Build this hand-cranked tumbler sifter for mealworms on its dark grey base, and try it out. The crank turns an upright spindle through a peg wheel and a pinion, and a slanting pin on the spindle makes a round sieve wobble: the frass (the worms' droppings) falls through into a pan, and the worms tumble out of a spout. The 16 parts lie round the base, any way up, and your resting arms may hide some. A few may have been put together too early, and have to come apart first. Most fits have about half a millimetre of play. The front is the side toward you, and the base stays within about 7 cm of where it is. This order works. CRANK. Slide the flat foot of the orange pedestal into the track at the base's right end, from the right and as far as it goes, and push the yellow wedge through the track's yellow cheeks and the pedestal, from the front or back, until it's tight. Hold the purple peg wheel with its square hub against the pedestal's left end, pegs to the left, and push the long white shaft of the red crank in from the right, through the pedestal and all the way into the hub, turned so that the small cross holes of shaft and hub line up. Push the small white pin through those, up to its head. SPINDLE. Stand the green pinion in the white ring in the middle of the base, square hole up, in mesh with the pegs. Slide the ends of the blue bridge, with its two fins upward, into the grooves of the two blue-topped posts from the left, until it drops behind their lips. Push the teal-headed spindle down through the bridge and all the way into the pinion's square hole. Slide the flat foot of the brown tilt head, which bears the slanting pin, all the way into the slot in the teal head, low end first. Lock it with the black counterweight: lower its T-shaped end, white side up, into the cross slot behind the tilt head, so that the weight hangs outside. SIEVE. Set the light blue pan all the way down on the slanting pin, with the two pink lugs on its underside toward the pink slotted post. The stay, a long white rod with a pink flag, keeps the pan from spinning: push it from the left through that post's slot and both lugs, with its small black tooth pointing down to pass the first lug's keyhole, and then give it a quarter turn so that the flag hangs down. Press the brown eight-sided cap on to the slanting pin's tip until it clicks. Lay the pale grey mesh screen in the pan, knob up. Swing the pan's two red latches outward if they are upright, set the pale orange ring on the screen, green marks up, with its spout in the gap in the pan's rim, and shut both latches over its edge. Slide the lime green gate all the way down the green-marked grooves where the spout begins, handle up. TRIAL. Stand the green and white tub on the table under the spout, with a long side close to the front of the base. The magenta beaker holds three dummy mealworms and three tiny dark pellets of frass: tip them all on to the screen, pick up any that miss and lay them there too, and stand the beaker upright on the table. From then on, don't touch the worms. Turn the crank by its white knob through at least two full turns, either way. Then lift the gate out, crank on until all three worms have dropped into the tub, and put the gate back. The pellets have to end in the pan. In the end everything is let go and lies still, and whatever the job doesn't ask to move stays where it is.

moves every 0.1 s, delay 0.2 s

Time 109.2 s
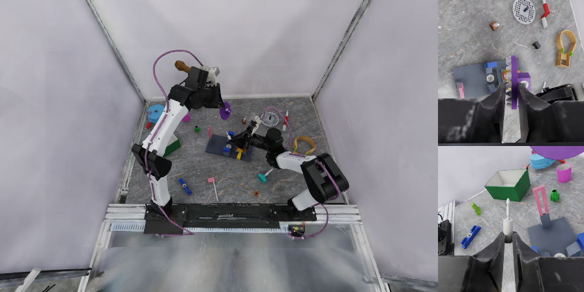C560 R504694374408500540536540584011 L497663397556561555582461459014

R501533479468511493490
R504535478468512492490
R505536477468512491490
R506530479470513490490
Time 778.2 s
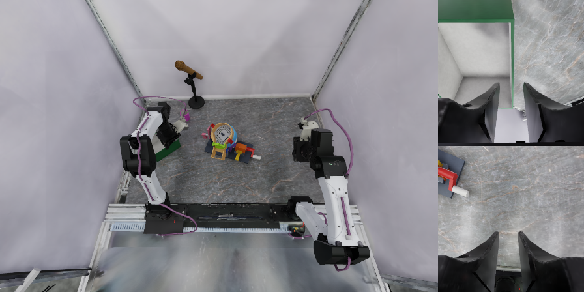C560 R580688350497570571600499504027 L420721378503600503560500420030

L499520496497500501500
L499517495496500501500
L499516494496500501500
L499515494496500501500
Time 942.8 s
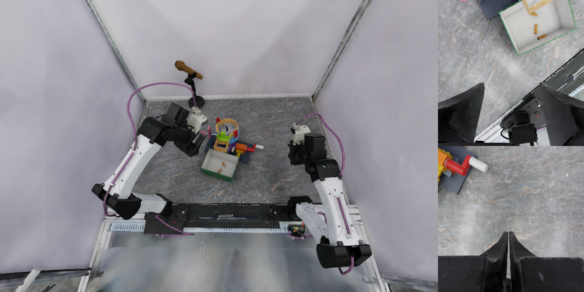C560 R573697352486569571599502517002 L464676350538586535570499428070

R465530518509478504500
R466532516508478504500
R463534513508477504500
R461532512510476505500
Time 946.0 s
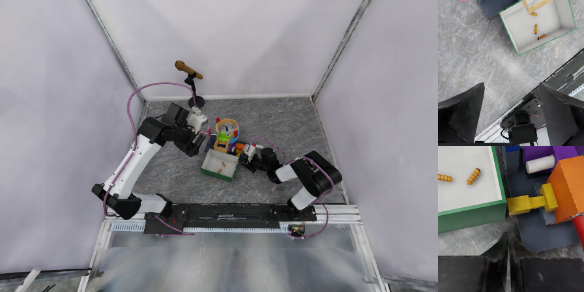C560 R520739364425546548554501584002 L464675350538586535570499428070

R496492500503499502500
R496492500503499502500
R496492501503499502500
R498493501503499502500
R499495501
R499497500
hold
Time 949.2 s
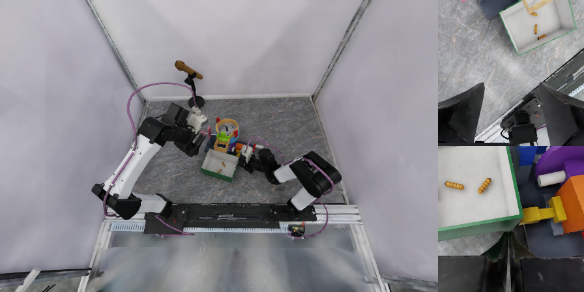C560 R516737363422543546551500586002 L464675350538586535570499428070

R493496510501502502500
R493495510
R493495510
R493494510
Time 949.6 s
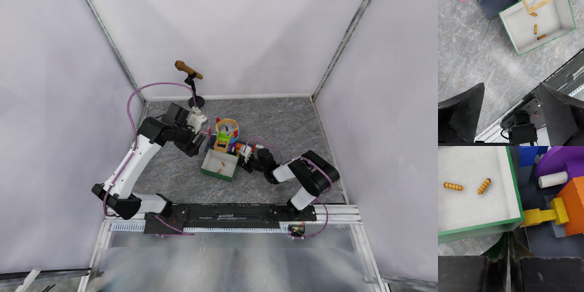C560 R515738363423544546552501586002 L464675350538586535570499428070

R494494509
R495494507
R497495504
R498497503
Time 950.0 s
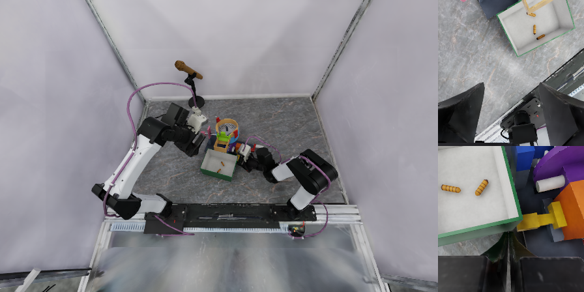C560 R514738365423544547552501585002 L464675350538586535570499428070

R499498502
hold
hold
hold
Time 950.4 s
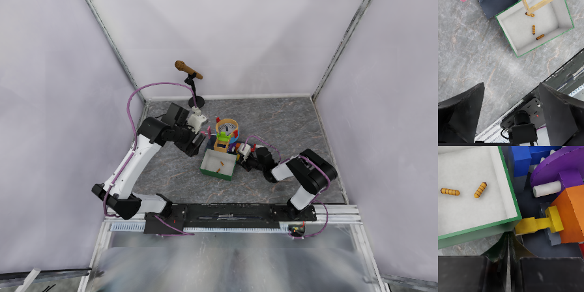C560 R514737366423542548553500585002 L464675350538586535570499428070

hold
R502501503501500499500
R505502506501499497500
R508496515505503497500
R510490522508506498500
R514488525510509497500
R516485528511511497500
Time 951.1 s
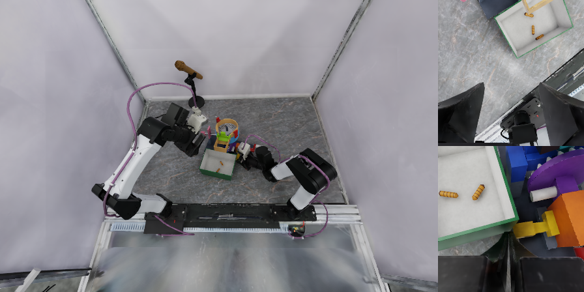C560 R513736367423541549553499585002 L464675350538586535570499428070

R519482534513513497500
R523478540515516497505
R526475545517518497505
R530471551519521496505
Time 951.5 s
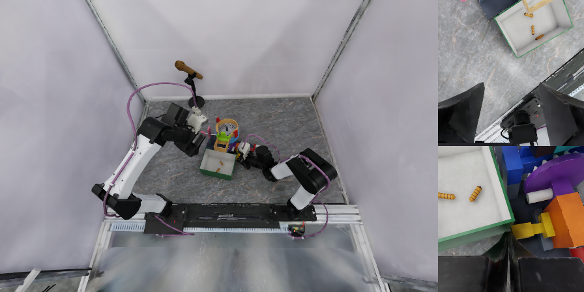C560 R514735368423541550554498584001 L464675350538586535570499428070

R530472550519520496505
R529472550519520496505
R529472549518520496505
R529472549518520496505
R525481537514517496505
R521489525511513496506
R516498514507510496506
R516501511506509497506
R512505502502506497505
R510509494500503497505
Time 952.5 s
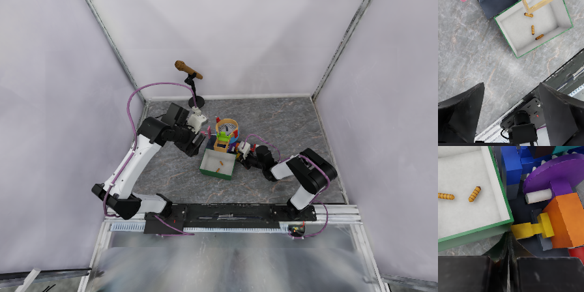C560 R514735368424541550554497584001 L464675350538586535570499428070

R508512488497501497505
R506514484496499497505
R506517482494498497505
R506517482494498497505
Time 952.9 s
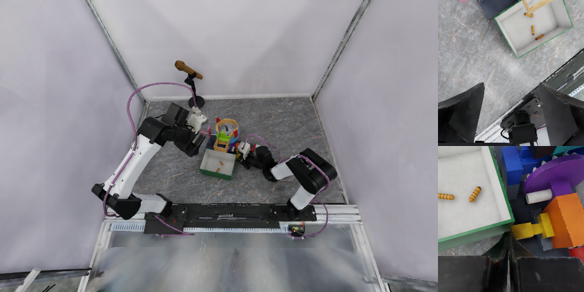C560 R514735368424540550554497584001 L464675350538586535570499428070

R505511489495499498505
R503505496497499499505
R503505496497499499505
R503505496497499499505
R502505495497499499505
R502505495497499499505
R502505495497499499505
R502505495497499499505
R502505496497499499505
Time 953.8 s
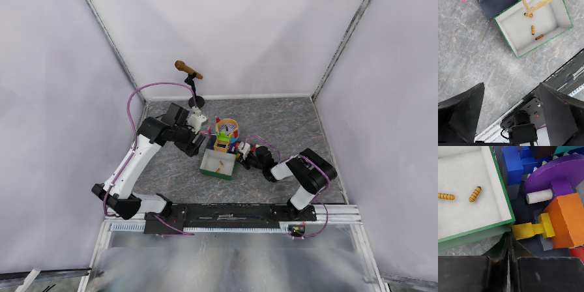C560 R513735368423540550554497584001 L464675350538586535570499428070

R502504497498500499505
R502503499499500499505
R502501500500501499505
R502500501500501500505
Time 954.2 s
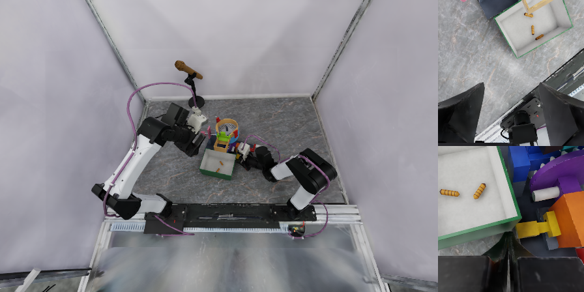C560 R513736367423542548552499585001 L464675350538586535570499428070

R502500501500501500505
R501500501501501500505
R501499501501501500505
R501500501500501500505
R501500501501501500505
R501500501501501500505
R501500501501501500505
R501499501500500500505
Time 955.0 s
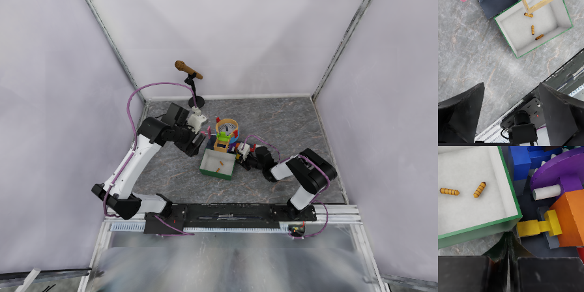C560 R513736366423542548552499585001 L464675350538586535570499428070

R501499500500500500505
R500500500500500500505
R500500500500500500505
R500500500500500500505
R505497500502500500505
R511494501503500500505
R517494498503500499505
R520495493502499499505
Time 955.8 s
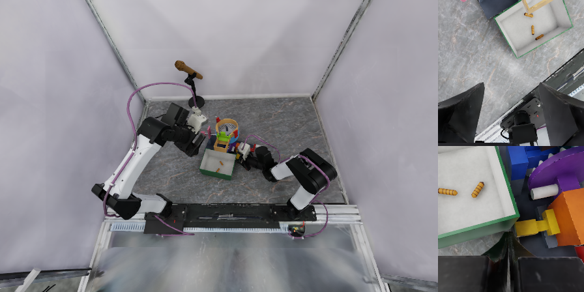C560 R514736367424542549553499585001 L464675350538586535570499428070

R519498491502498498505
R517503491501498498505
R513506487499497497500
R511507486498496497500
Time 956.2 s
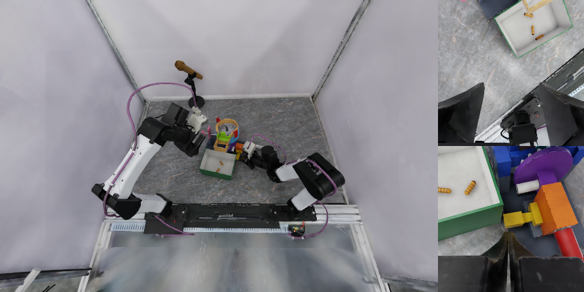C560 R520732368424539552556496583002 L464675350538586535570499428070

R514503485498496497500
R518500484498497498500
R524499482497498497500
R527499480496499496500
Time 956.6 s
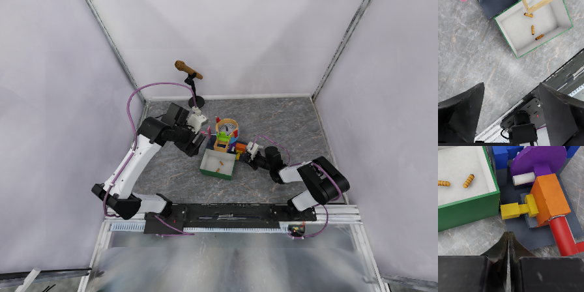C560 R523731367425539553556496583002 L464675350538586535570499428070

R528493488495504496500
R529488494493508496500
R531487496490512495500
R534486498487515494500
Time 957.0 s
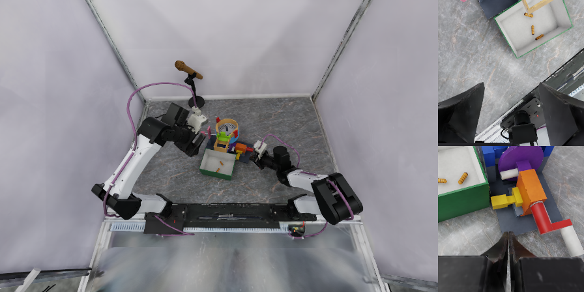C560 R532725366427537558560494580002 L464675350538586535570499428070

R536480499486519494500
R540478498485521494500
R543479492483524494500
R546479487482525494500
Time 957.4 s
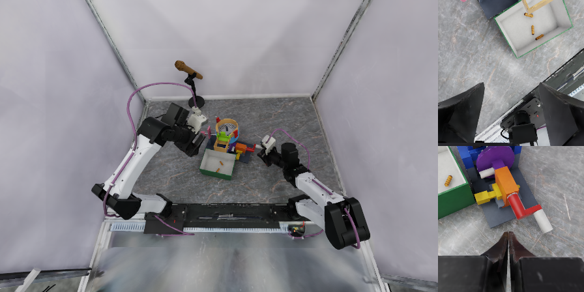C560 R542716367438541567572494570002 L464675350538586535570499428070

R547479482482526495500
R548477478482526495500
R548477475482527495500
R547475472482527496500
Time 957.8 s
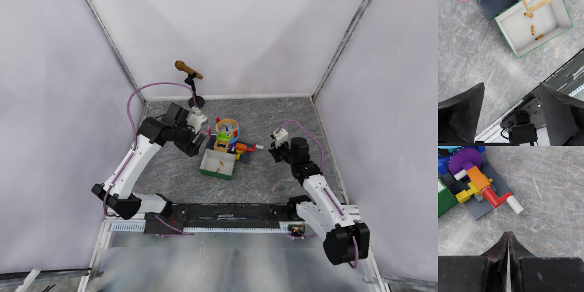C560 R556704366457548577586497551002 L464675350538586535570499428070

R545477471482526496500
R544478471483526496500
R538482473484523496500
R533484474485521496500
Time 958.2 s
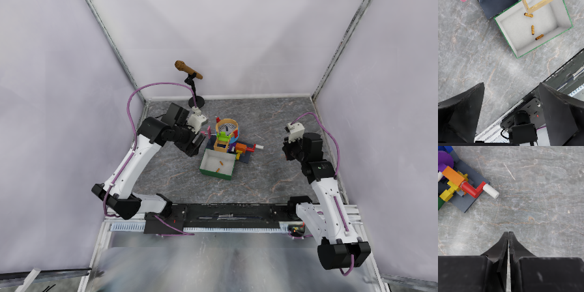C560 R570692360478556580596498527002 L464675350538586535570499428070

R525490479487516497500
R520495483489513498500
R511504488490508499540
R504508490491504500540
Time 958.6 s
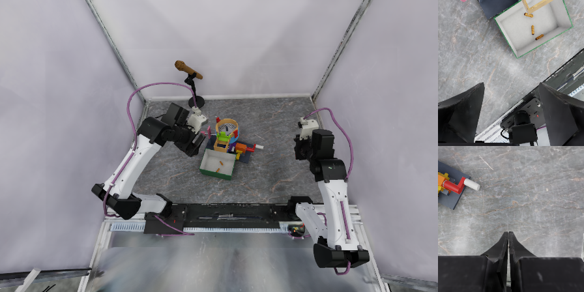C560 R579684354495562579600497509002 L464675350538586535570499428070

R499509493492500501540
R497509495493499501530
R497507496495499501525
R498506497496499500513
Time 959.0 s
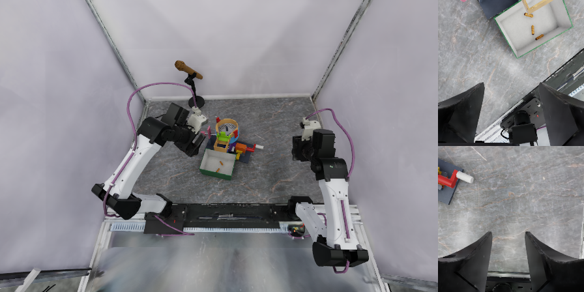C560 R581686351499566575600497504051 L464675350538586535570499428070

R498505497496499500500
R499505497496499500500
R499505497496499500500
R499505497496500500500
R499505497496499500500
R499503498
